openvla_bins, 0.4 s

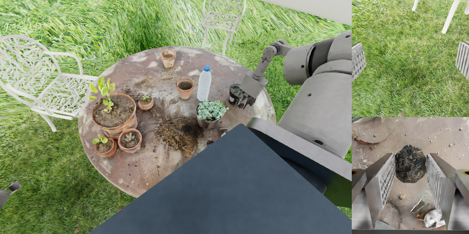R 365 -70 922, -1 57 82, 65 63 -43, 31. L -734 307 717, -46 -9 88, 80 -48 37, 81. Base. Head -36 54. Camera 817, 1 -57 -82

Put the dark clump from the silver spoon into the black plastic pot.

133 110 134 128 128 128 96 128 128 128 128 128 128 255 128 128 128 128 128
